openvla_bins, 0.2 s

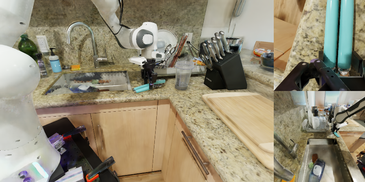R 69 -29 838, 0 93 35, -48 -31 82, 54. Camera 385, 0 -88 -47

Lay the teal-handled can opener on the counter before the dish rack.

128 128 128 128 128 129 203
